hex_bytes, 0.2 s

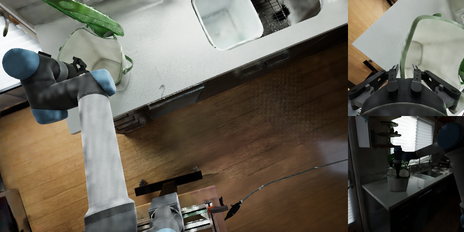R -358 715 243, 7 98 20, 32 -21 92, 41. Camera 919, 0 99 13, 100 0 0

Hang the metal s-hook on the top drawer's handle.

7FF807776800800800855
